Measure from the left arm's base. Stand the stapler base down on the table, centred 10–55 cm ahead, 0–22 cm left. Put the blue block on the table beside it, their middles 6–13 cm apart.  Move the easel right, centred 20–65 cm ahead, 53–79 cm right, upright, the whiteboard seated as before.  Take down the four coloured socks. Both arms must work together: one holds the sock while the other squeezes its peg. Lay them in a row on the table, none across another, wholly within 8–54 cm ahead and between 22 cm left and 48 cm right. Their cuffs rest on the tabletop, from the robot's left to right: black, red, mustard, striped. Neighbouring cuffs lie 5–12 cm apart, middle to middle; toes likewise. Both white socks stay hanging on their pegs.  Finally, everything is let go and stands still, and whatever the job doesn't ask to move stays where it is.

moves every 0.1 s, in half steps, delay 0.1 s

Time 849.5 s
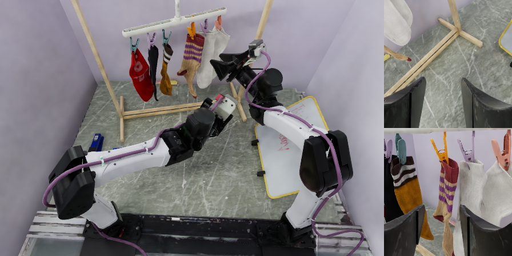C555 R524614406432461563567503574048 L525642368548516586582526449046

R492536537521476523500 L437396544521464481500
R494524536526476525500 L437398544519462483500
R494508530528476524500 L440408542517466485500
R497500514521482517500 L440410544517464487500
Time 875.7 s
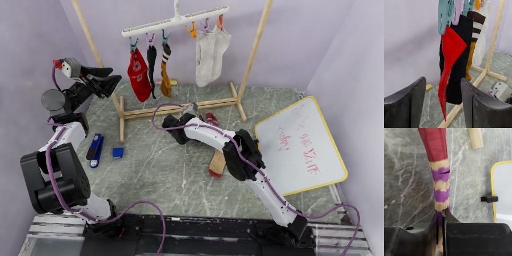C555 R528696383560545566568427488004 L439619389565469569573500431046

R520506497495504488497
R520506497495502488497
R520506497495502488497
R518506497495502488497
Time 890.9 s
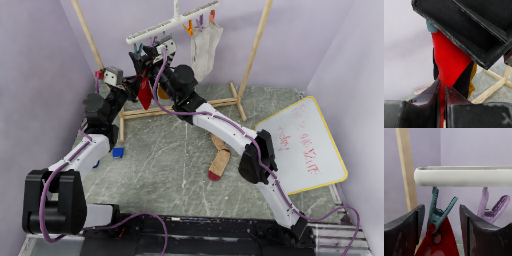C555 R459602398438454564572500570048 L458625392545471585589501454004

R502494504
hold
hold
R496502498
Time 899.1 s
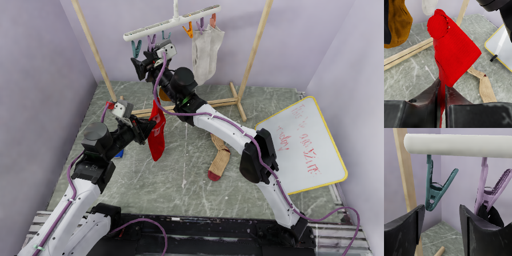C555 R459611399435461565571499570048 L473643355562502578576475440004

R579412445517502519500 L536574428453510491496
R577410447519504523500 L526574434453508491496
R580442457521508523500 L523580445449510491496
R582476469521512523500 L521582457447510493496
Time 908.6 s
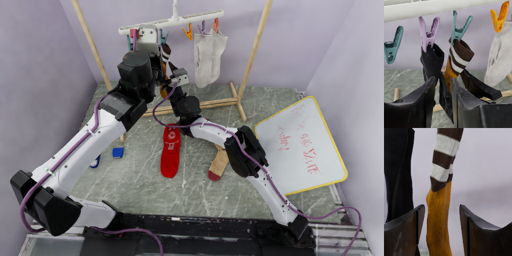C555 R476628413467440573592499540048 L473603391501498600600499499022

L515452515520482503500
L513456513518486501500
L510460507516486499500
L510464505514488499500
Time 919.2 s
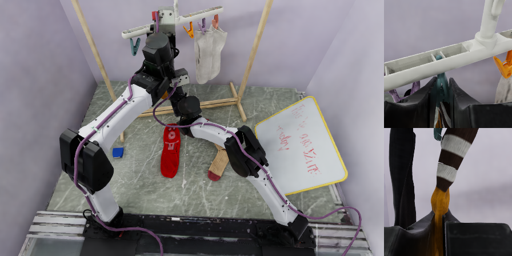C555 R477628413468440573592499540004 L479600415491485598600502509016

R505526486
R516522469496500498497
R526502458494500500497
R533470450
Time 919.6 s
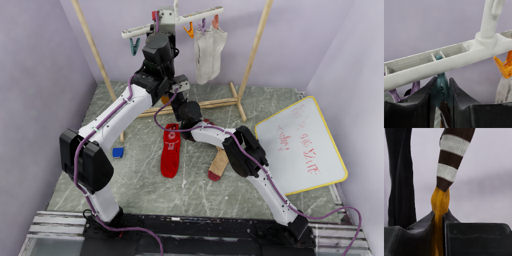C555 R478638413465444575592497540004 L478600415491485598600502509016

R535436450500502508497
R533414452505502514497
R529418456505502514497
R526430462505502512497
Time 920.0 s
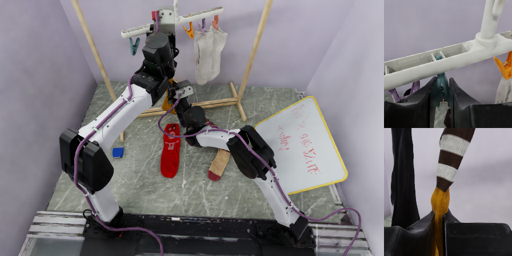C555 R481641408463449577591495541004 L478600415491485598600502510016

R524446469503502510497
R522454473501502510497
R522454473501502510497
R522446473501502512497
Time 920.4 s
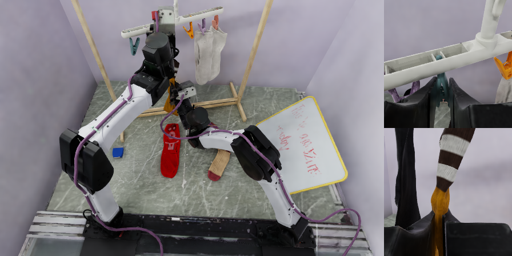C555 R483639404462450578591494541004 L478600415491485598600502510016

R519444475503502512497
R515440479505502514497
R511444483505504514497
R511452485503504512497
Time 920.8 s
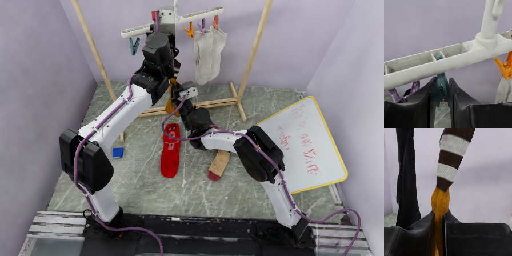C555 R484638403462450578591494541004 L478600415491485598600502510016

R511452487503504512497
R511452487505502512497
R511454489505502510497
R510466491502502508497
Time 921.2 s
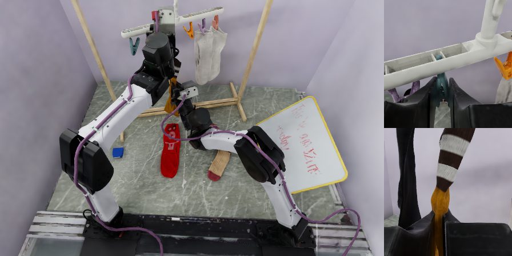C555 R485635402464449578592496540004 L478600415491485598600502510016

R506482496
hold
R496510502
R496512504
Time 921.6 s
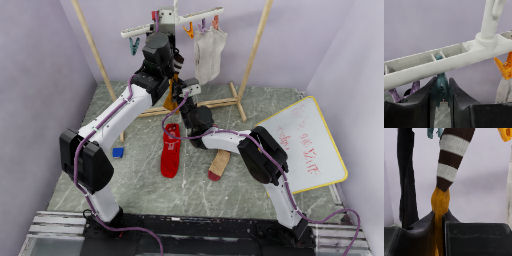C555 R486630401467446578592499539004 L478600415491485598600502510016

R496512504
R496512502
R496512502
R496512502
R496510502
R496510502
R496510504
R509512475492494500497 L506500500500500500532
R521512449482488505497 L508500502500500500532
R528510434478484505497 L510500501500500500529
R527474416483484513497 L514500501
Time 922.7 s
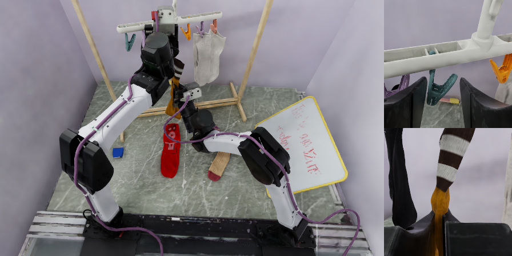C555 R487638398463454580591499541004 L478599415489485598599502511045

R525448408489484519497 L518502503
R522460404487486519497 L520506503
R516480433489490513497 L522506505
R514492435487492511497 L522510505
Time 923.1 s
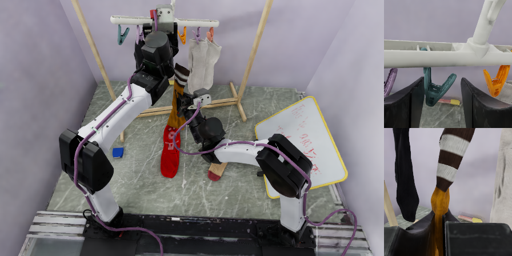C555 R490633384459457580587508549004 L477598415488484598599501513046

R516498435485492509497 L522510505498506502500
R519506419482490507497 L522510505498506502500
R514492429486492507497 L522512505498506502500
R516484429489492511497 L519508485
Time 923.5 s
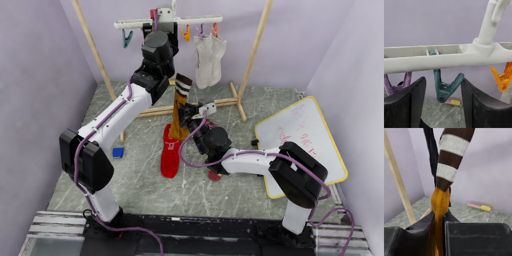C555 R492635373455462581584514553004 L477598415487484598599501513046

R518490429487494509497 L516502463
R519506419482492507497 L513496441
R514504435484494505497 L505490442
R514502435484494507497 L492470434506498498500
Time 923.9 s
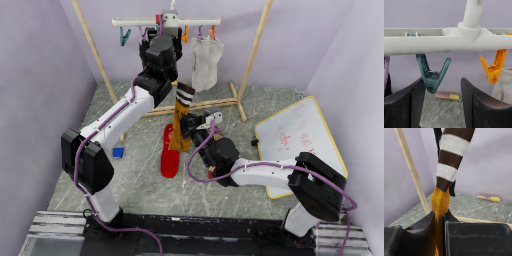C555 R493634360452465581580520556004 L480603413490487599599504510046

R518508433482494507497 L484460435508492496500
R519520419480492505497 L482468431506490496500
R514512437484492505497 L487474445506492496500
R515514441482492507497 L481476451504486496500
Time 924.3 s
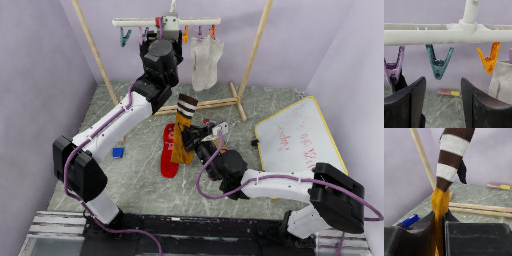C555 R495634348449469580576527559004 L480600406488486598599504512046

R515524441478492505497 L477476453504480496500
R514538431474488504497 L477476453504476498500
R511544421472484506497 L475472451506470498500
R514548427469484510497 L469466454508464496500
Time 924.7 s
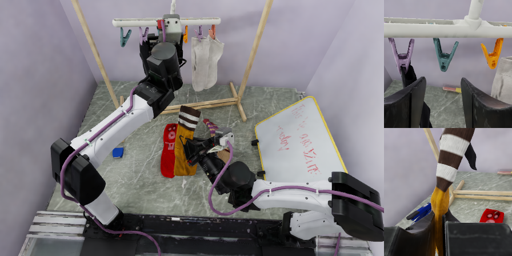C555 R496636339445474580572534560004 L479599402482487597598505519046

R512554439470486508497 L466464460508466494500
R511562455466486506497 L464464460508460494500
R512566467464484506497 L466466462508454496500
R514566503462486504497 L470472462506450496500
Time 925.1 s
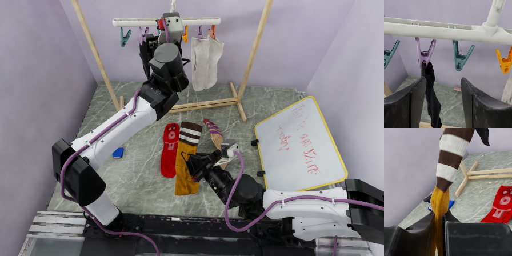C555 R498642328439481577564545562004 L476596397468485593594505533046

R512566531462488504497 L472482464502448498500
R506558562466490500497 L476488469500460498500
R505556580470494498497 L478488475502474496500
R497550576474492496497 L483488479502488496500
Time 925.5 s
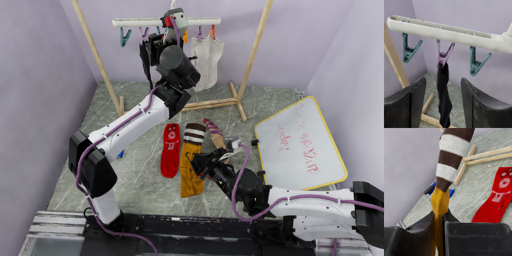C555 R502650333438493578561558554004 L473593394446484583583505555046

R490542575474490498497 L489486485504494496500
R487528577476490499497 L497490490
R486516575478490503497 L500490492
R486524575478490501497 L504494496
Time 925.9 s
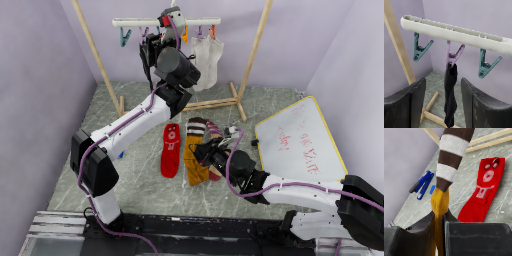C555 R503659345438506578563563545004 L471592392442484580580503559046

R488532575476492499497 L504498498
R490532567476492499497
R492538569474494500497
R492540569474494500497
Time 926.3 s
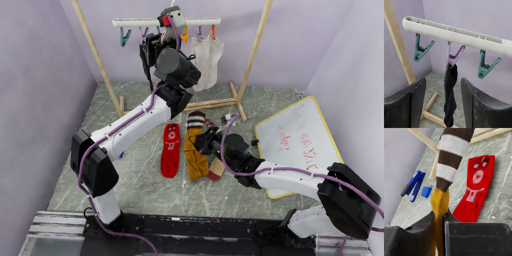C555 R504665356438517577564567537004 L471592391442484580581502559046

R492536561478494499497
R494544562476494499497
R494550560472494500497
R493538555476496499497
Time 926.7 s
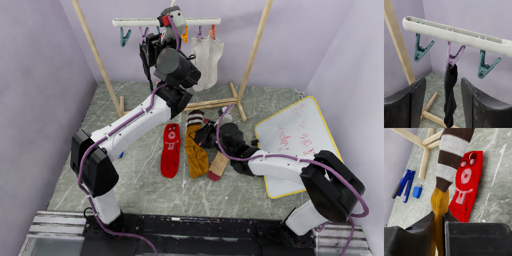C555 R504673365438528573565570529004 L471592391442484580581502559046

R495546554474496500497
R495554552472496498497
R495542544478496499497
R499548544478498497497
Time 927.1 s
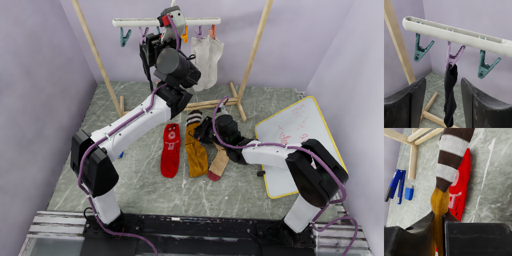C555 R503682373438539568566572520004 L471592391442484580581502559046

R500546536478498497497
R496540538480498497497
R498528532486498499497
R502526528486498499497
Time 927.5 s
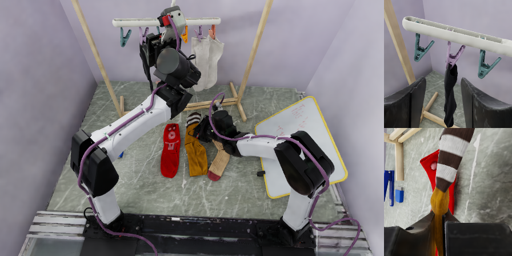C555 R503690377439548563568572512004 L471592391442484580581503559046

R501522524488498501497
R500518528490498501497
R500518526492500500497
R501516524492500500497
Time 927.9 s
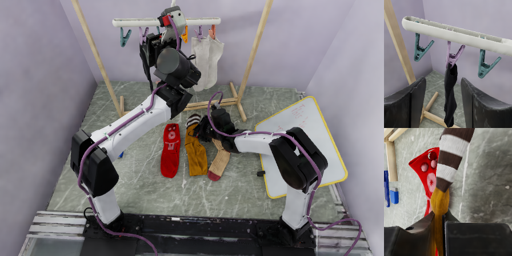C555 R503694379439552560569572508004 L472592391442484580581503559046

R499514522492500500497
R499512524492500500497
R502514526492500500497
R501510522
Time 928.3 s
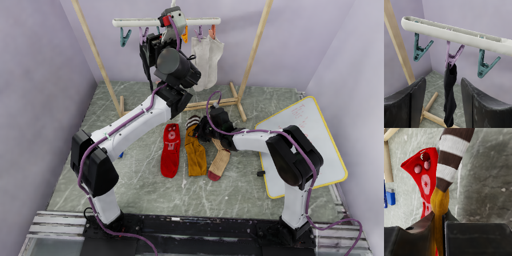C555 R503696379440555558570572505004 L472592391442484580581503559046

R503504520
R503500518
R501496518
R501494518
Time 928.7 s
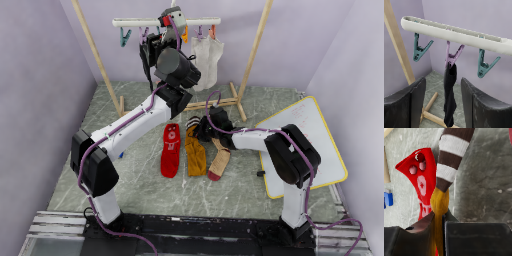C555 R503698380440557556570571503004 L472592392442484580581503559046

R501494518
R503496516
R503498510
hold
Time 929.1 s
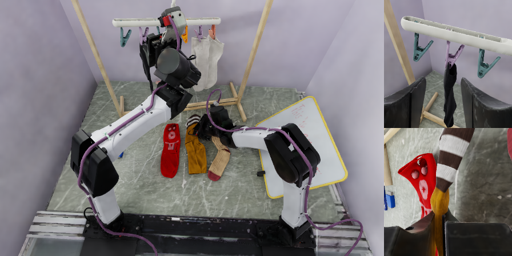C555 R503697382440556557570572503004 L472592392442484580581503559046

hold
hold
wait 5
R498500500502500500520
R498500500502500500520
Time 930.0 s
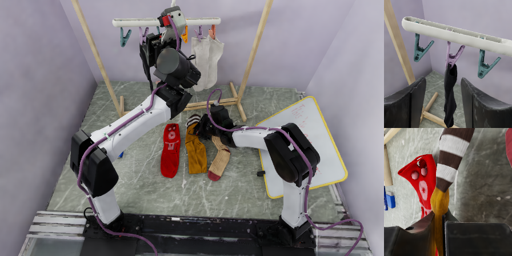C555 R503698382439556556569572503005 L472592391442483580581503559046

R498500500500500500518
hold
hold
hold
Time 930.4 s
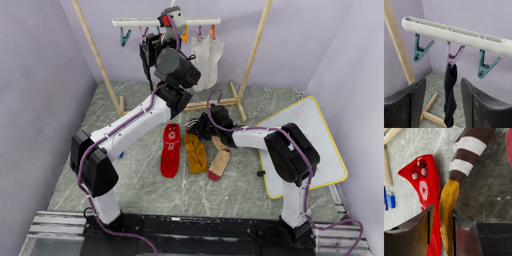C555 R503697382439556557569572503023 L472592391442483580581503559046

hold
R517482483502500500500
R536462468
R544436459510500501500
R549410453520500501500
R536390470534498504500
R525392482542498501500
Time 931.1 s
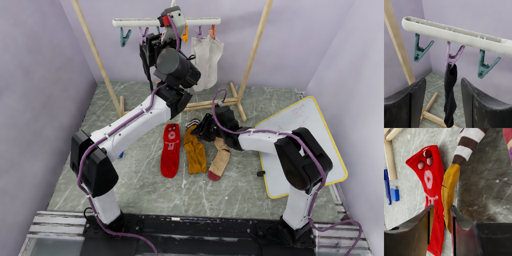C555 R507690377439553558568573505023 L472592391442483580581503559046

R506404498550500501500
R492414506554502501500
R483416515558504501500
R471412516562502500500
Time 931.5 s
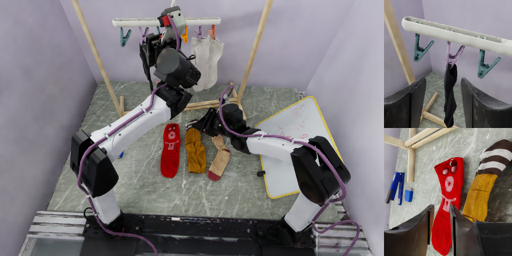C555 R508678377437542566567572518023 L472592391442483580581503559046

R469404520566502502500
R469400524568504504500
R470400528568506504500
R468402530566506506500
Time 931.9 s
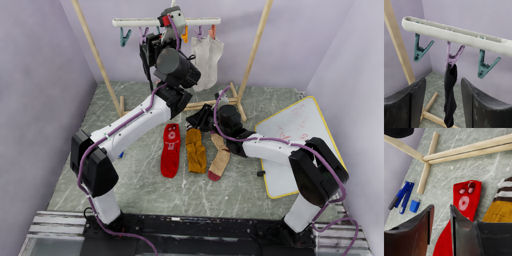C555 R501666380435520573565565539023 L472592391442483580581503559046

R464406530566506504500
R462400532566506506500
R462390528569506508500
R463386526569506508500
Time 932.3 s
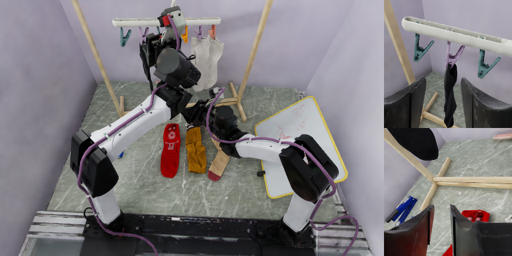C555 R496658383435503576564555553023 L472592391442483580581503559046

R465388524569506508500
R467390522569506508500
R467394520567506508500
R465396516566504506500
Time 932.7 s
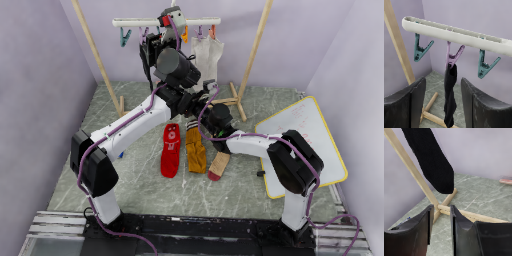C555 R488644389435476572563537568023 L472592391442483580581503559046

R463398510566504506500
R462400506566502506500
R460404502564500504500
R460408500564500504500
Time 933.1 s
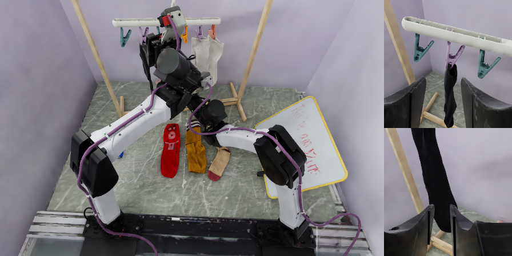C555 R482631394438454564563519575023 L472592391442483580581503559046

R472434496546500501500
R485460489530500500500
R495486484516500497500
R497492486510500497500
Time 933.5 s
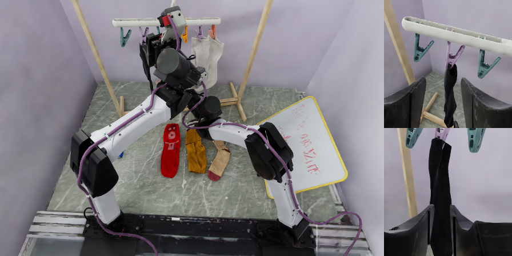C555 R478623396439442553563505578023 L472592391442483580581503559046

R497494490508500498500
R497496490
R498498492
R498500494
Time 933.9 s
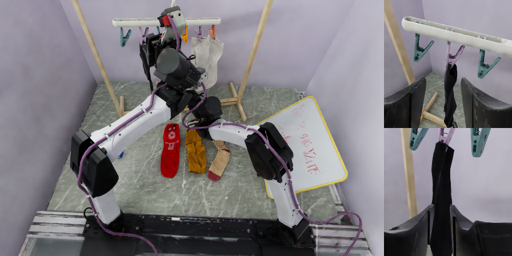C555 R478621395438440551563501578023 L472592391442483580581503559046

R498502496
hold
hold
hold
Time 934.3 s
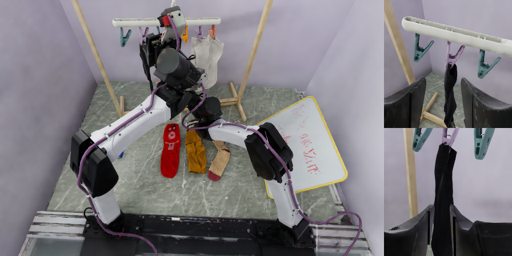C555 R477621394438439550563500578023 L472592391442483580581503559046

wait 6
R490504505498514500539
R480506507498526500539
R473508512498538500529
R469508520496546500500
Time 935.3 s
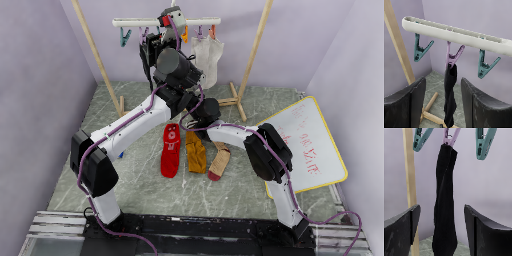C555 R476621393440439552566499575061 L472592391442483580581503559046

R472506538496546500500
R481504553496544500500
R486502563496536500500
R488506563494528498500
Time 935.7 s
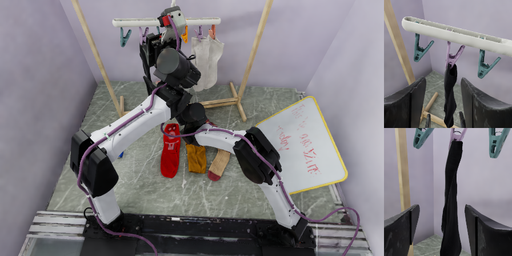C555 R469622394449438560577499564062 L472592391442483580581503559046

R487508557494520496500
R487508547494514496500
R488506539494510496500
R490506537496508496500
